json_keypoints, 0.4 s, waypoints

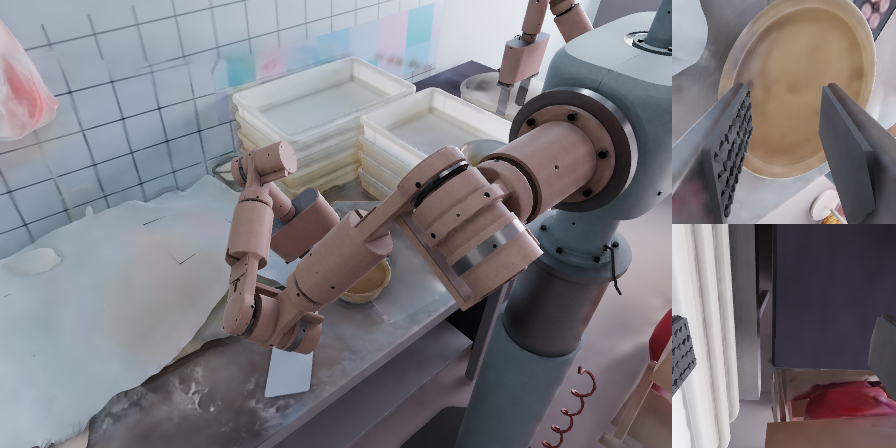R 428 -407 252, 1 1 -100, 4 -100 -1, 82. L 391 260 110, -14 -49 -86, -22 -83 51, 31. Camera -238 761 898, 59 -48 -65, -63 -77 0
{"right": {"points": [426.2, -409.0, 371.7, 425.6, -356.4, 252.5, 429.6, -458.2, 251.0]}, "left": {"points": [407.5, 319.7, 213.3, 385.1, 239.4, 123.3, 396.5, 281.6, 97.2]}}

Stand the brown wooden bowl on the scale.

{"right": {"points": [426.2, -409.2, 371.9, 425.6, -356.4, 252.6, 429.7, -458.3, 251.2]}, "left": {"points": [394.6, 355.7, 196.8, 372.9, 277.5, 104.7, 384.7, 320.9, 79.5]}}
